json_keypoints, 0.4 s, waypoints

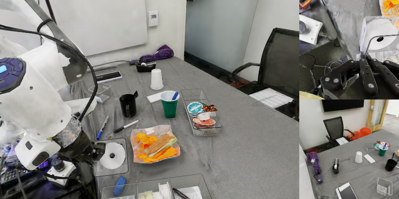R 214 -356 175, 20 20 -96, 90 -43 10, 3. Camera 242 -737 606, 33 76 -56, 90 -44 -6
{"arm": {"points": [190.4, -379.9, 289.8, 204.2, -351.5, 173.5, 224.4, -361.1, 175.7]}}

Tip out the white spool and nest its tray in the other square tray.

{"arm": {"points": [191.3, -377.4, 286.6, 205.8, -349.7, 170.4, 223.8, -358.1, 172.3]}}
